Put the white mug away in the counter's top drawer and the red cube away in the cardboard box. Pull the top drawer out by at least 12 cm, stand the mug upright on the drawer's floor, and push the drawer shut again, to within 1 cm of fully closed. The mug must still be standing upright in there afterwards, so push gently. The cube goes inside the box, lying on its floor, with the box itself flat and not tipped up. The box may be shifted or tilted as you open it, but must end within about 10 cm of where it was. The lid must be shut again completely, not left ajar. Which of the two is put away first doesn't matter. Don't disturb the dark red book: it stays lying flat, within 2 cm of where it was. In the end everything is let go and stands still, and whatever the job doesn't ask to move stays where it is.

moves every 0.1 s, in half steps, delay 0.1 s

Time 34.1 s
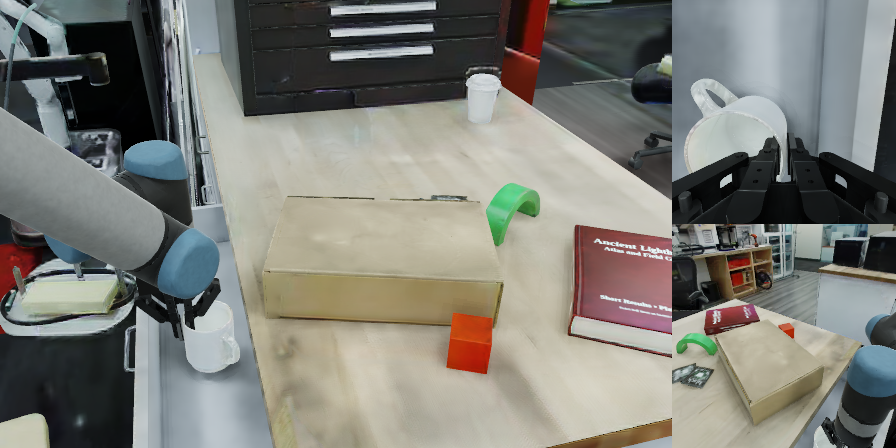C532 R443665431500600500403500475006

R508520502
R506516502
R504514502
R504510502500500500518
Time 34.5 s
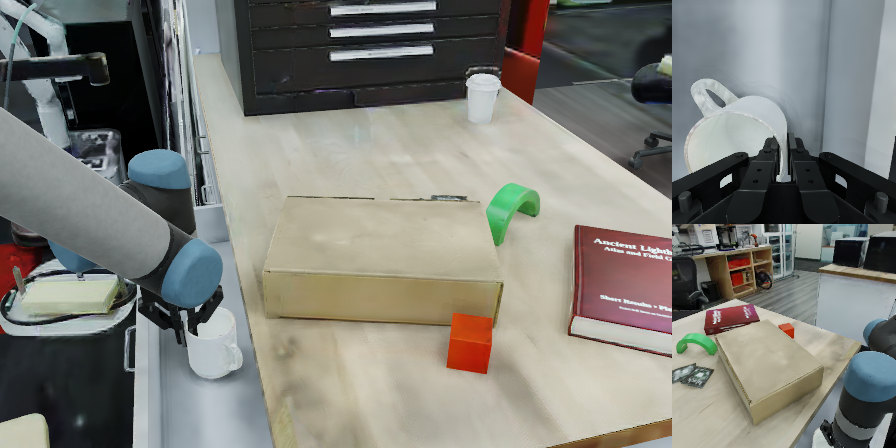C532 R443668431500600500403500475006

R504506502500500500518
R504504502500500500518
R504500502500500500518
R504500502500500500507
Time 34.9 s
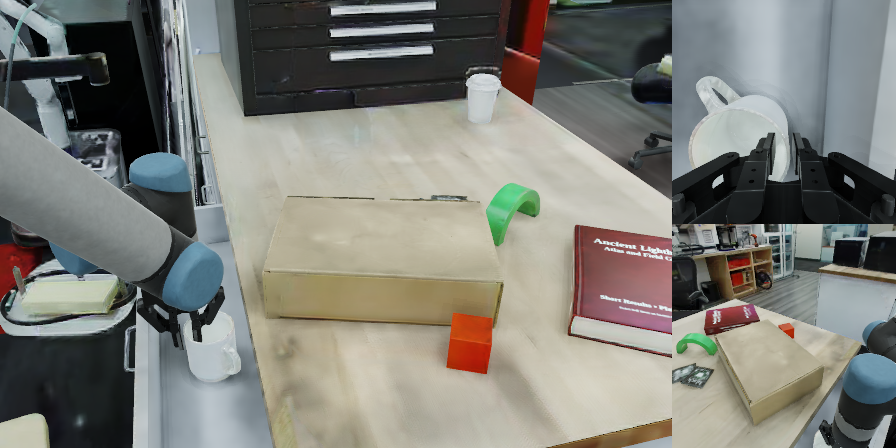C532 R443669431500600500403500474020

hold
hold
hold
hold
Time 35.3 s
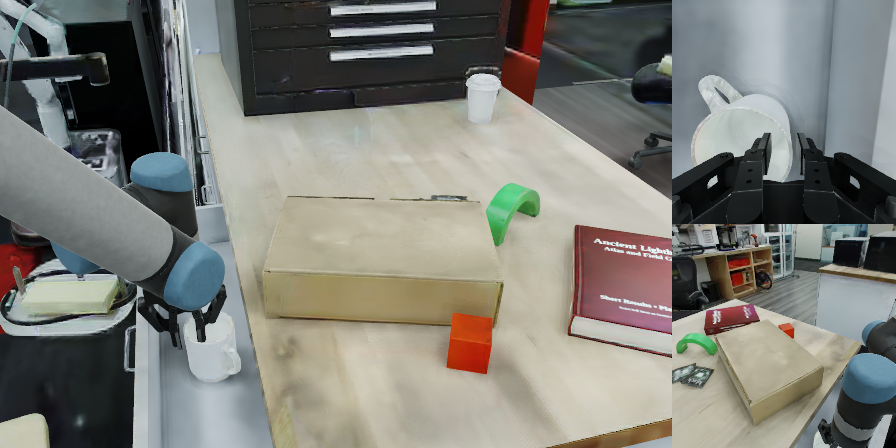C532 R444669431500600500403500474024

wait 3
R498488500
R498476500
R498464500
R498454500
R498448502
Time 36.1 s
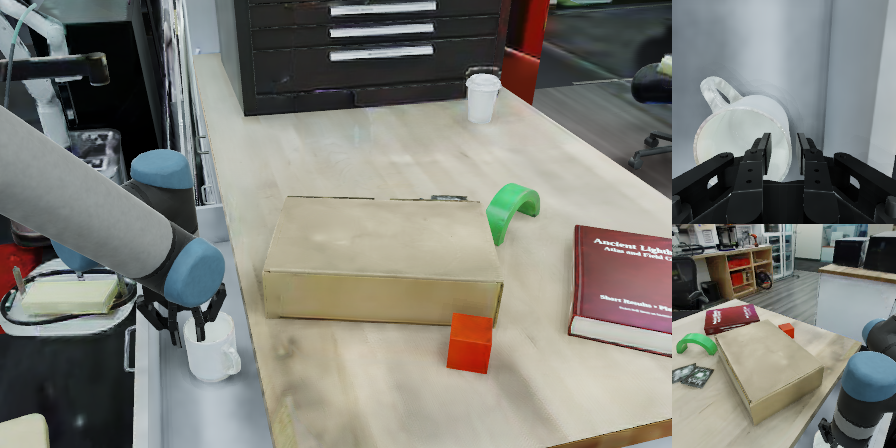C532 R444668431499600499403499474024

R498446502
R500454502
R496454502
R492454500
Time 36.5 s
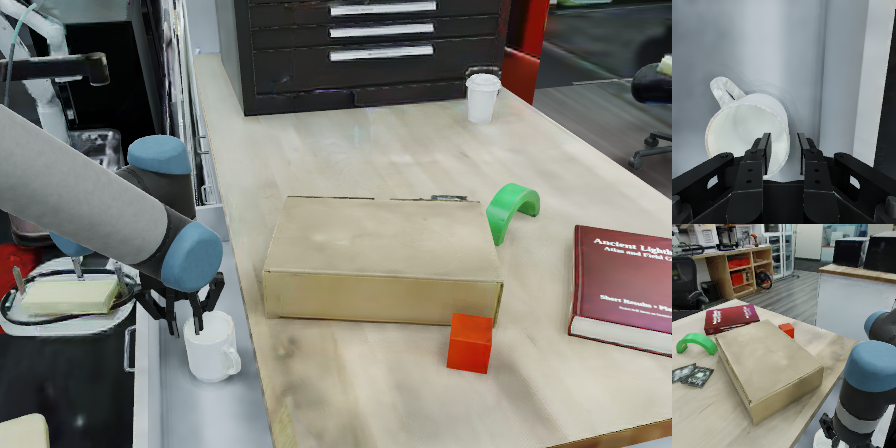C532 R444663431499600499403499475024

R490452499
R486450499
R484448499
R484446499
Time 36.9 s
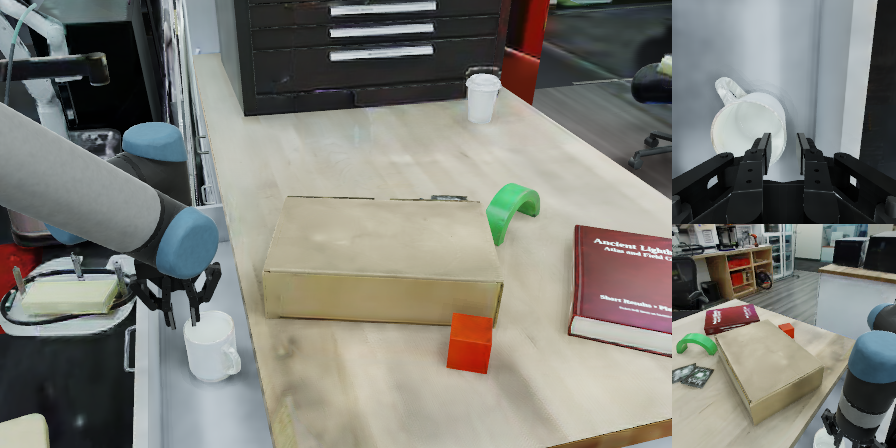C532 R443658431499600499403499475024

R486456501
R490468501
R494478502
R496486502
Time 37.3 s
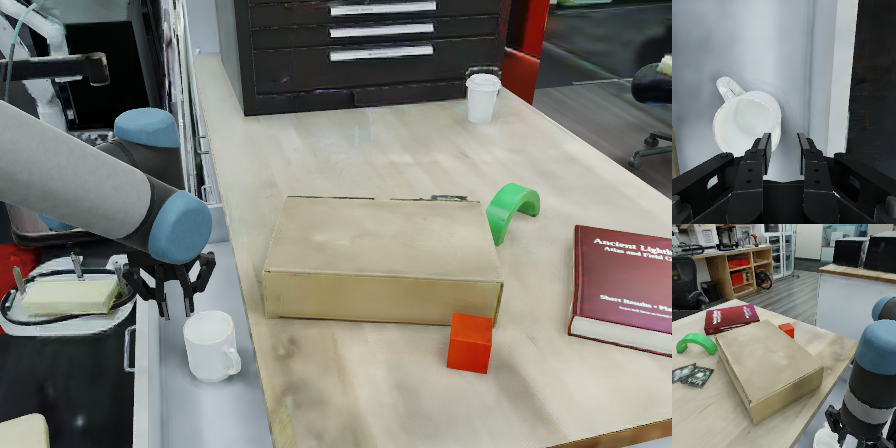C532 R441653430499600499403499475024

R498490504
R498492504
R498492504
R498494502
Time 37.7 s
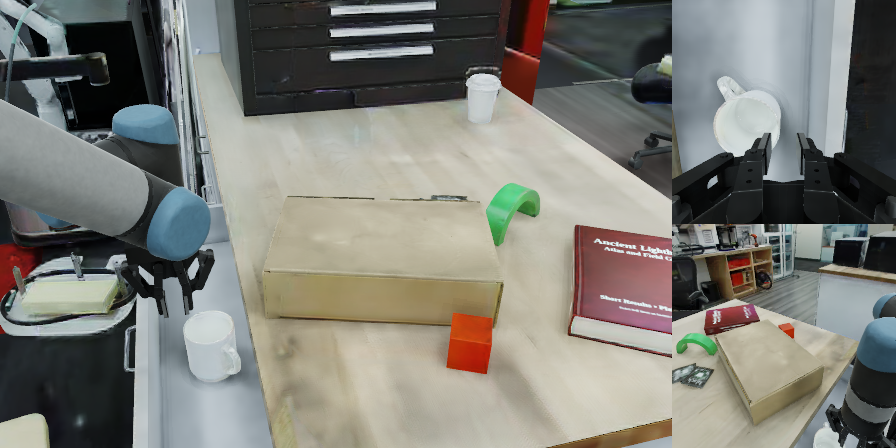C532 R441652430500600499403499475024

hold
hold
hold
hold
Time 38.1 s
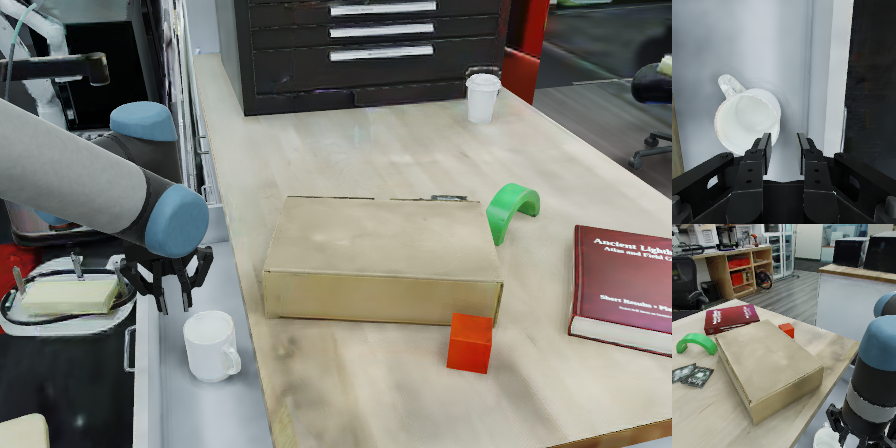C532 R441651431500600500403500474024

hold
R488502497506500496476
R478502495510498493476
R466502492515498489476
R459502490519498487477
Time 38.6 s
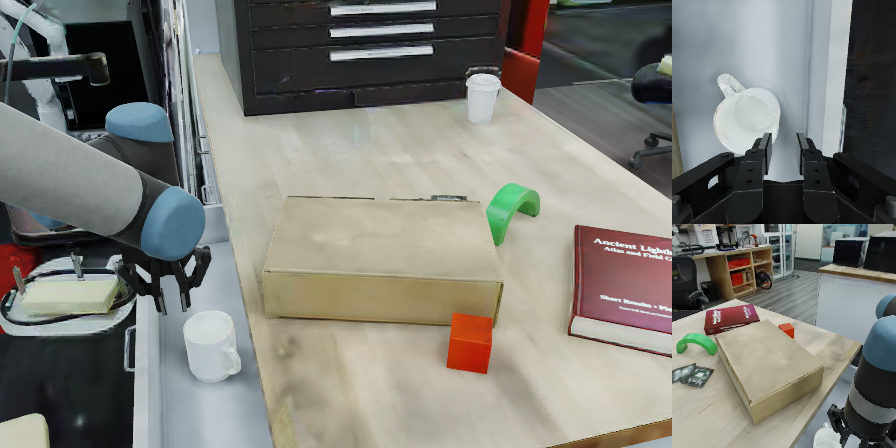C532 R440651431501600501403501474023

R457500488519498487490
R455500487521498487500
R455500487521498485500
R453500487521498485500
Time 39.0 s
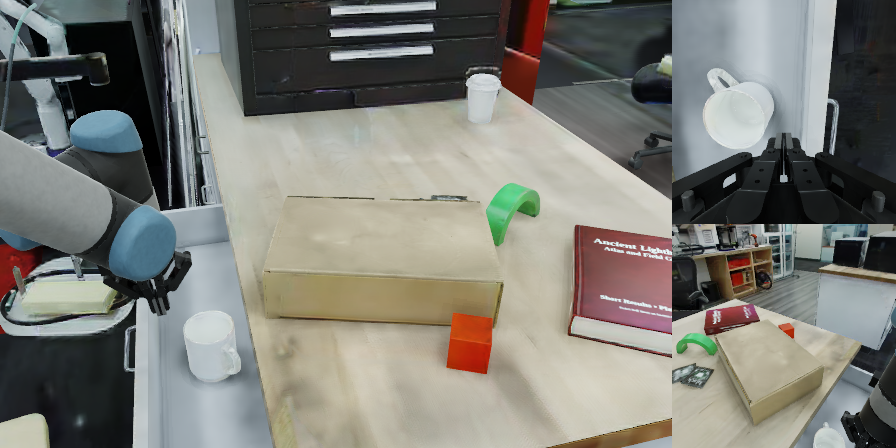C532 R436651430506599508404508474001

R453500487521498485499
R455500487519498485499
R455502487521498485499
R455504487521496485499
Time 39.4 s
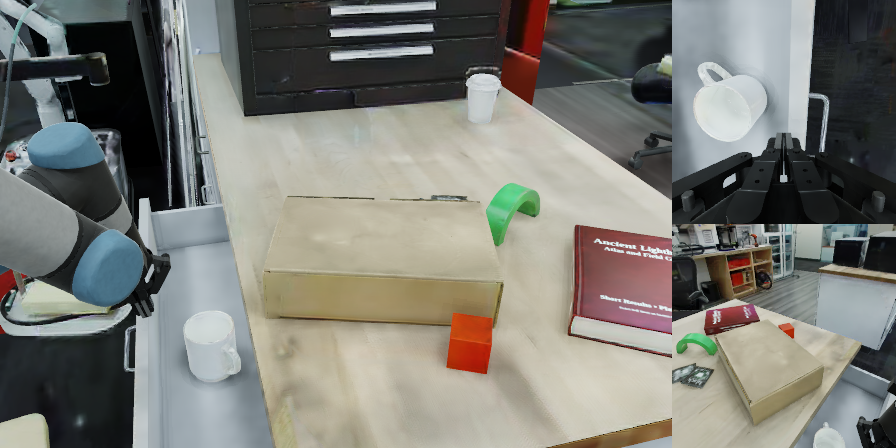C532 R430651428512598517405516474001

R453504487523496483499
R453504487523496483499
R461504488519498485499
R470516490515498487499
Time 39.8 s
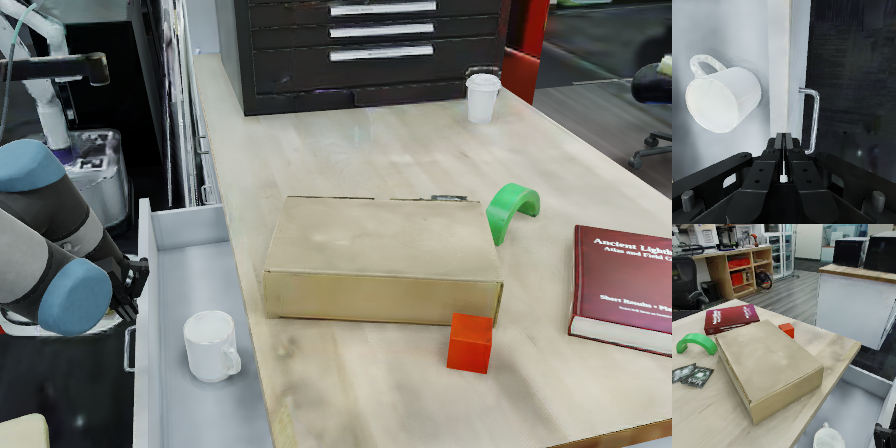C532 R424651427519594527407526475001

R478526493511500487499
R484538493507500486499
R488546495505500486499
R490550495505500486499
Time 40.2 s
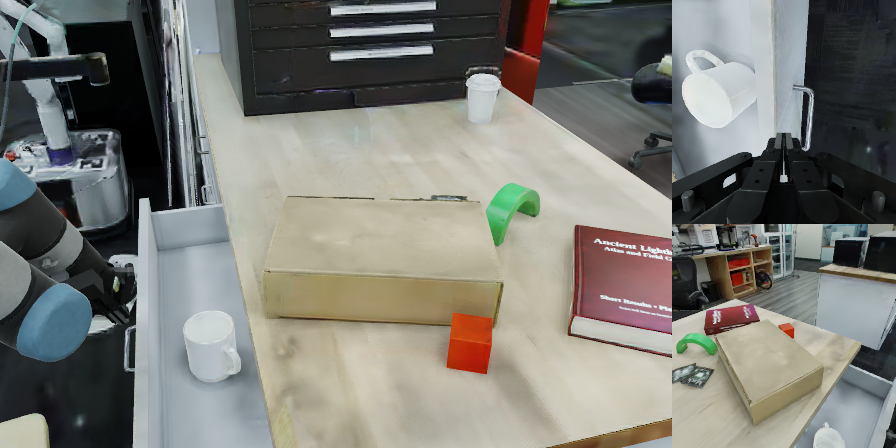C532 R421653427524591533409533476001

R492554496505500486499
R492552494505500486499
R496552496503500486499
R502552496503500486499
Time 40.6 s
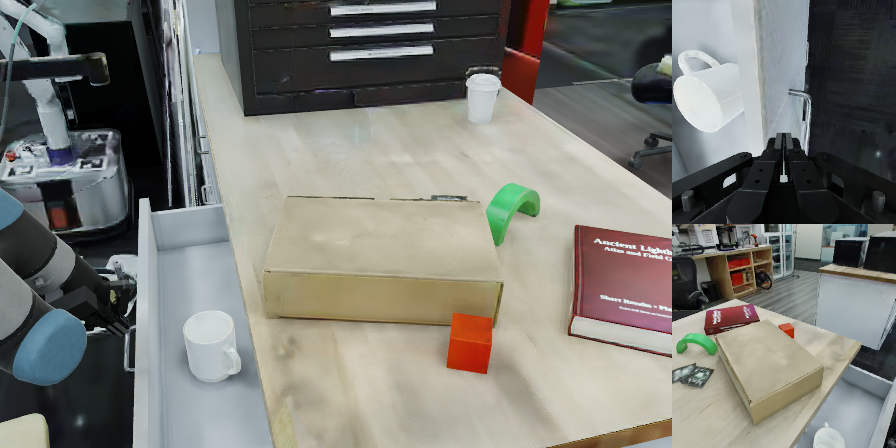C532 R421659426530589535411539477001

R506552498503500486499
R508548498503500488499
R512538499500500492499
R516528499
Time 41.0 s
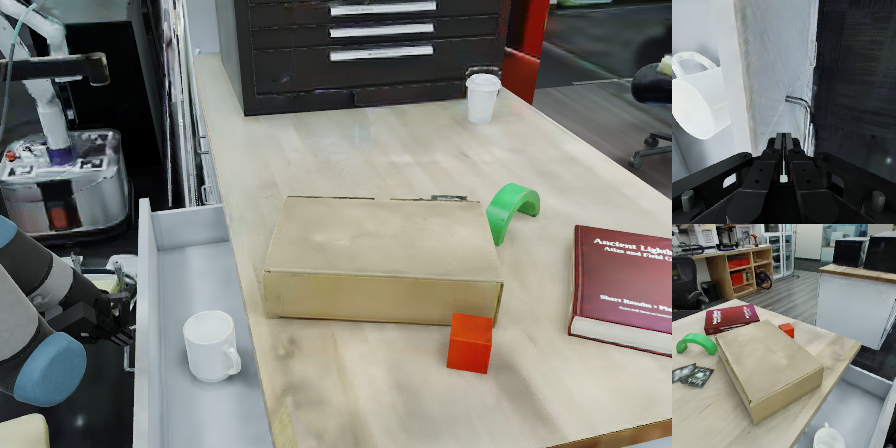C532 R421664427535587536413544478001

R526518501
R536510506498500496499
R536506506
R540506508498500494499
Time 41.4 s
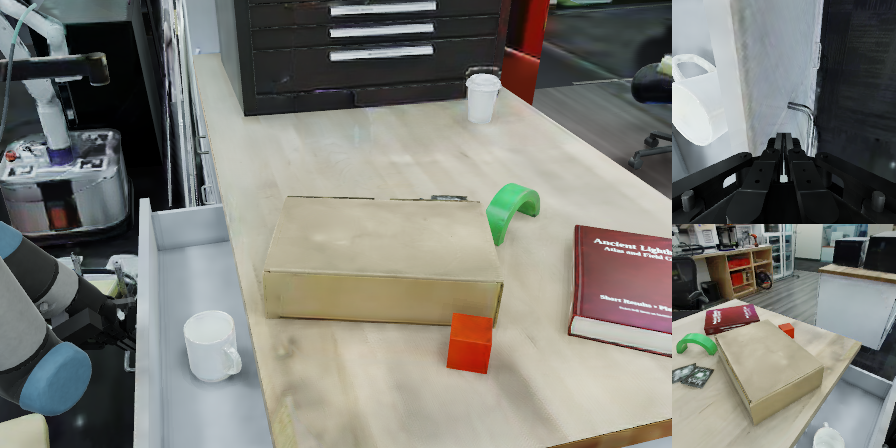C532 R424666427536586536414546477001

R544504508498502494499
R547504511498502492499
R549504511498502492499
R551504511499504490499
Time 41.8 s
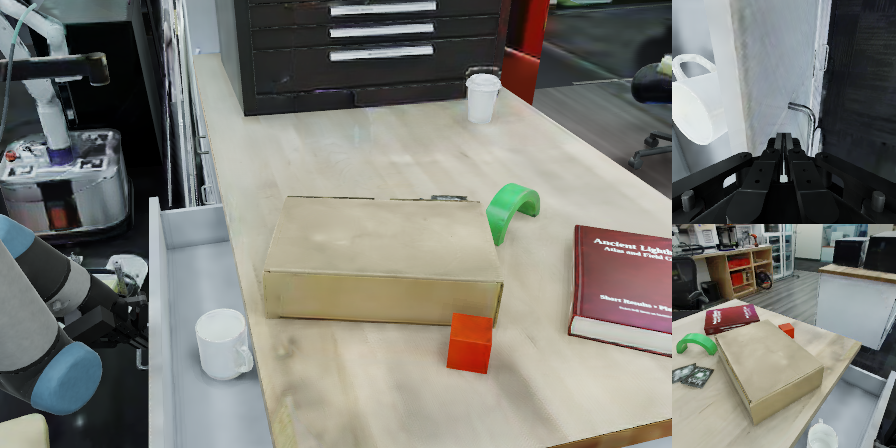C532 R428666428538585536415548477001

R553504511499504490499
R553502511499504490499
R547502511499502490499
R549502511497504490499
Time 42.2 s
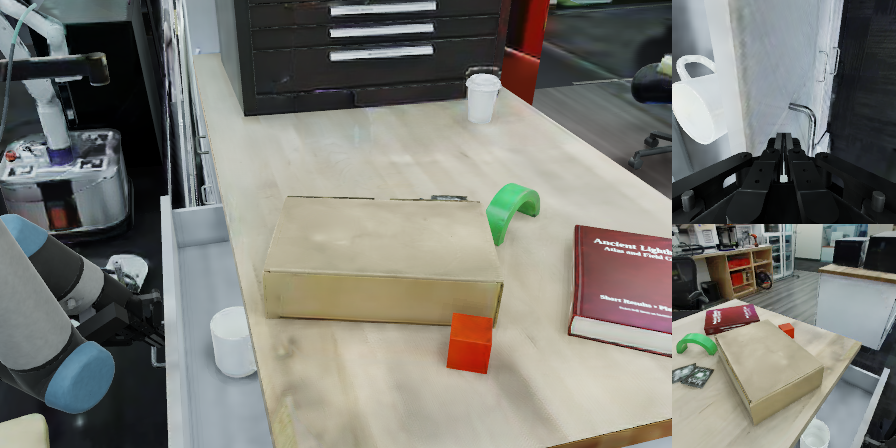C532 R434667430542584535417551478001

R549502511497506488499
R551502511495506486499
R553502511495508484499
R553502511495508484499
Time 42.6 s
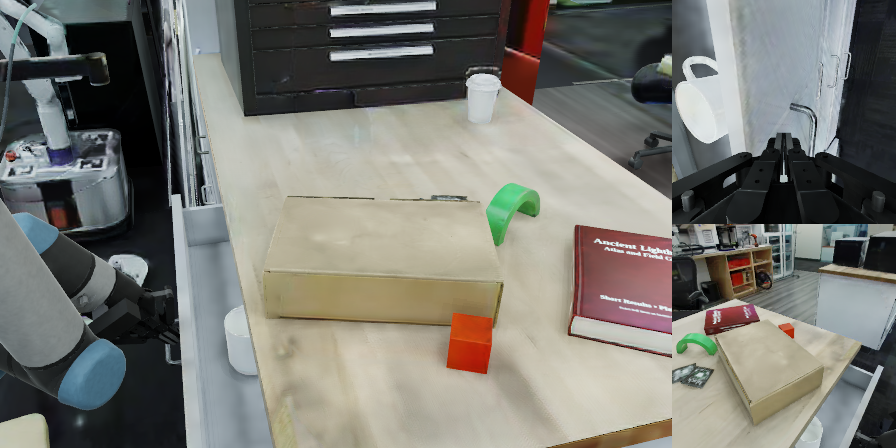C532 R438666431546583533418554478001

R550502509495508484499
R550502509493510482499
R550502509491510481499
R552502509491512479499
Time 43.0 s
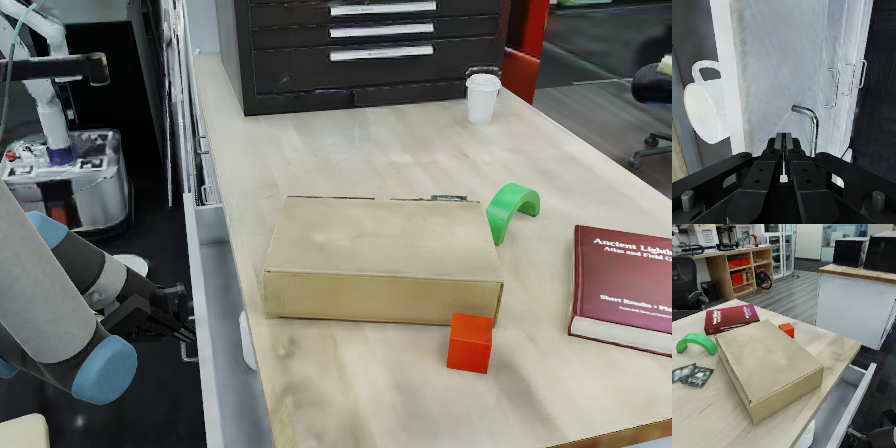C532 R444666432552580530421559480001

R552502509489512477499
R548502509491510479499
R548502509493510482499
R548502509493508486499
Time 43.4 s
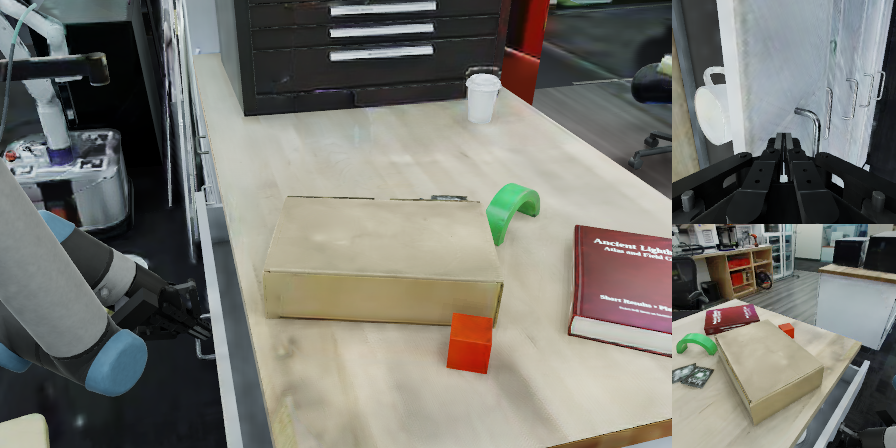C532 R451666433561576524426565481001

R547502511495506488499
R549504511495506490499
R551504511495506490499
R546504509494506492499
